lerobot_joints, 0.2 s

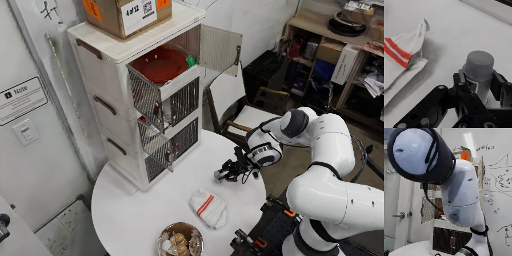R joints -59 88 19 -80 57 131 21, 519 -203 68, 54 68 -49, 79 -62 1, 33. Camera 5 539 1357, 48 -50 -72, -72 -69 0
{"j1.pos": -58.5, "j2.pos": 88.0, "j3.pos": 18.9, "j4.pos": -80.3, "j5.pos": 56.7, "j6.pos": 131.5, "j7.pos": 21.2, "grip.pos": 38}

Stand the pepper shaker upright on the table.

{"j1.pos": -59.2, "j2.pos": 96.7, "j3.pos": 19.3, "j4.pos": -70.1, "j5.pos": 55.3, "j6.pos": 120.1, "j7.pos": 21.5, "grip.pos": 0}
